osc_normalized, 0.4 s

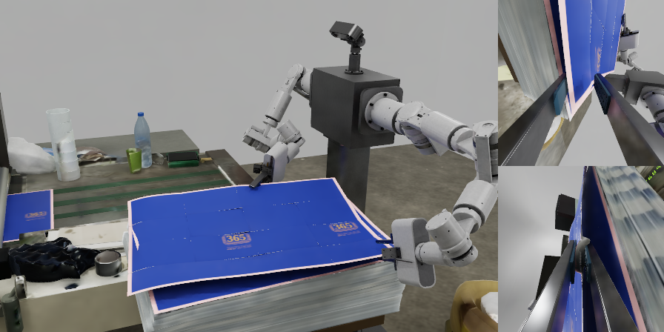R 426 117 265, 79 58 -22, -4 -31 -95, 9. L 233 588 239, -1 -90 -43, -5 -43 90, 34. Camera 985 1615 924, -32 -88 -34, -94 34 0

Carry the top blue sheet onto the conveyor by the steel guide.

[0.000, 0.000, 0.000, 0.000, 0.000, 0.000, 1.00, -0.002, -0.009, 0.004, -0.001, -0.003, -0.003, 1.00]
